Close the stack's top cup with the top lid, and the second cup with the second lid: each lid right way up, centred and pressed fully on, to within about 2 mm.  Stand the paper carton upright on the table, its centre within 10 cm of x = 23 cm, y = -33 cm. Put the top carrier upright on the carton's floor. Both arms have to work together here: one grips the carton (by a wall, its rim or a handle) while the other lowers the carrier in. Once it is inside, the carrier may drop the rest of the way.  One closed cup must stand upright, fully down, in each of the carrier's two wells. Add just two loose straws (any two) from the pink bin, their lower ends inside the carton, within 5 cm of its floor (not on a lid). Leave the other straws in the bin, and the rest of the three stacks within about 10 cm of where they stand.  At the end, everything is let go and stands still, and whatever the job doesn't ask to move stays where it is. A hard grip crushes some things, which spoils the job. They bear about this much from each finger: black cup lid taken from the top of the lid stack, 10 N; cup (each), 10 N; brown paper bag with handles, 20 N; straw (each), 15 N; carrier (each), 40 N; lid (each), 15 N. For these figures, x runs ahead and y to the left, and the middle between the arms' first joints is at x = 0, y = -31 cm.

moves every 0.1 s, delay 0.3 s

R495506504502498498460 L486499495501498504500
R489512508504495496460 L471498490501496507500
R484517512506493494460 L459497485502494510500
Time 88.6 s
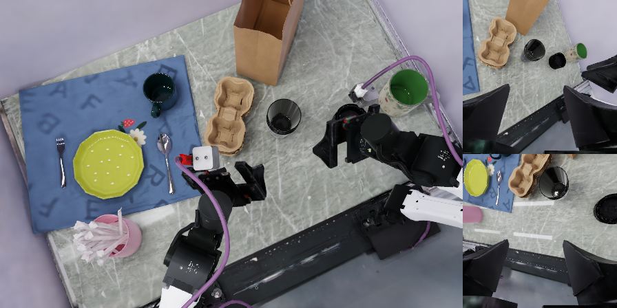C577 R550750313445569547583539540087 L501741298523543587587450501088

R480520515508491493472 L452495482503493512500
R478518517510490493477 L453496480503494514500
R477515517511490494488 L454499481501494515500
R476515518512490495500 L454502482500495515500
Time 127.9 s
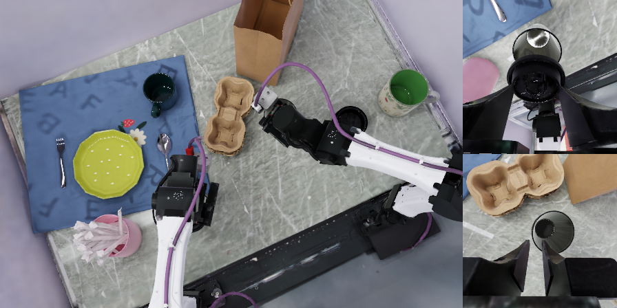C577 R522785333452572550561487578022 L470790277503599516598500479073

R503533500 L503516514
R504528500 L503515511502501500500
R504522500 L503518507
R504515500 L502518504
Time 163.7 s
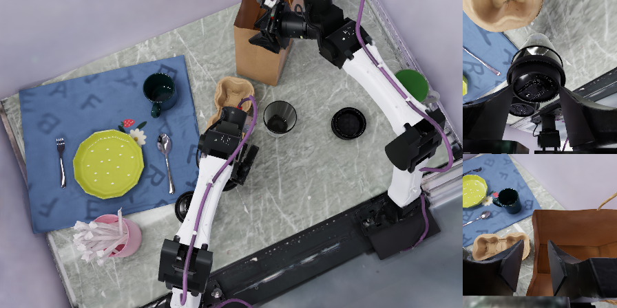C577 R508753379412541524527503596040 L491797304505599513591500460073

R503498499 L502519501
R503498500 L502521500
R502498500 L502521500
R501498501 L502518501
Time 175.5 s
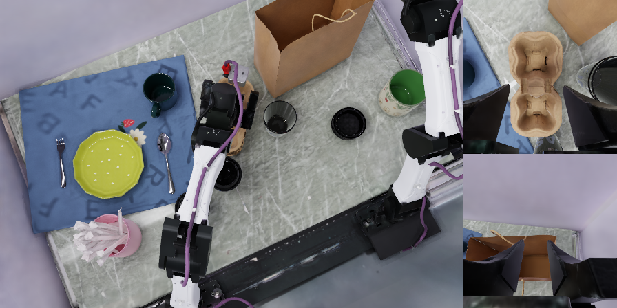C577 R562717405451530582586503551039 L495798350517569570597501476087

R505528513499496497500
R503510509504497498500
R503498506507497498500
R503502505507498498500
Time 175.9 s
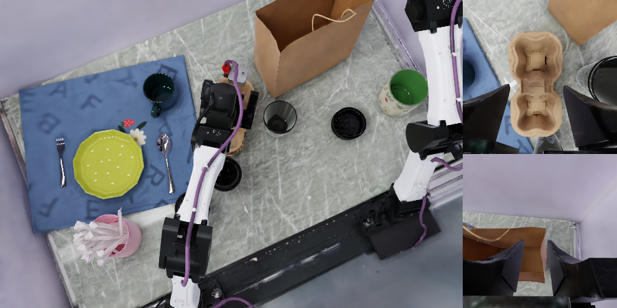C577 R567731411452540578586506551039 L495798350517569570597501476087

R503505506505498498500
R503506507505498498500
R503503508505498498500
R503504507505499498500
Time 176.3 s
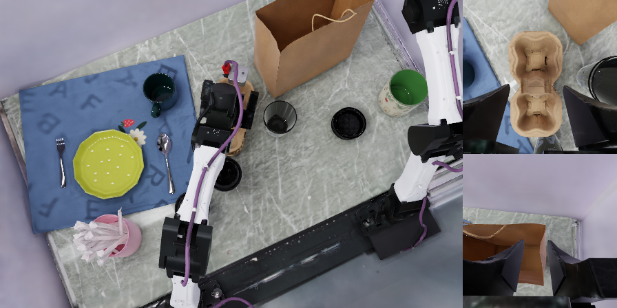C577 R567735411451542577585505552039 L495799350517569570597501476087

R503502506504499499500
R504502506504499499500
R503498506505499499500
R504497506505499499500
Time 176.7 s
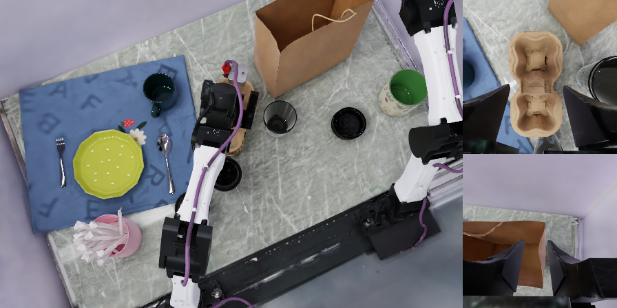C577 R567738411451543576585504552039 L495799350517569570597501476087

R503495505505499499500
R503494505505499499500
R503494505505499499500
R503494505505499499500
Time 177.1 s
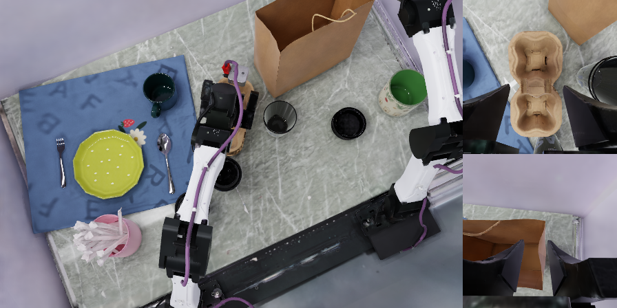C577 R567741411451543576585505552039 L495799350517569570597501476087

R503495504504499499500
R502496503503499499500
R500498501
hold
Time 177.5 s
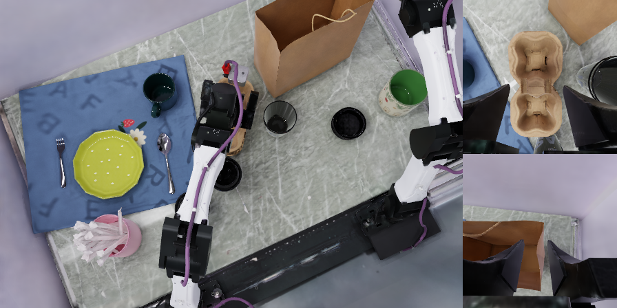C577 R568740412451541577585503552039 L495799350517569570597501476087

hold
hold
hold
hold
